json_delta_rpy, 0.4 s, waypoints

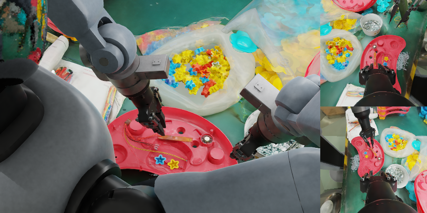R 380 -181 127, 5 33 -94, 99 -10 2, 33. L 372 5 53, 15 -30 -94, -89 -45 0, 21. Camera -171 -357 1126, 46 31 -83, 56 -83 0

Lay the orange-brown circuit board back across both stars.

{"right": {"position": {"x": 0.1, "y": 0.0, "z": -0.1}}, "left": {"position": {"x": 13.3, "y": -23.7, "z": -21.9}, "rotation": {"roll": -0.2, "pitch": -0.3, "yaw": 0.8}}}
